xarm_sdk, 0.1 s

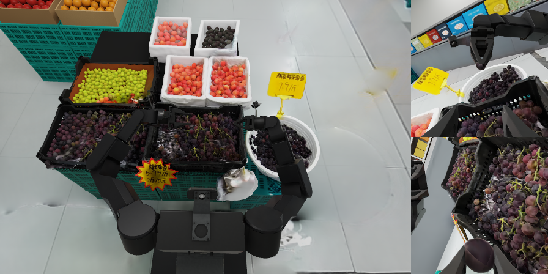R 501 -161 284, 20 90 -38, 39 -43 -81, 23. L 485 69 335, -1 -100 -1, -91 1 -42, 39. Camera -103 1 1181, 51 -1 -86, 2 -100 2
right.set_servo_cartesian([501.2, -161.2, 283.6, -115.1, -26.1, -0.9])
right.set_gripper_position(194)
left.set_servo_cartesian([485.1, 69.0, 335.4, -91.1, -65.2, -179.6])
left.set_gripper_position(332)

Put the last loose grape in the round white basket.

right.set_servo_cartesian([503.7, -197.2, 269.8, -122.1, -26.6, -0.7])
right.set_gripper_position(172)
left.set_servo_cartesian([486.6, 72.4, 336.1, -91.0, -65.1, -179.0])
left.set_gripper_position(344)
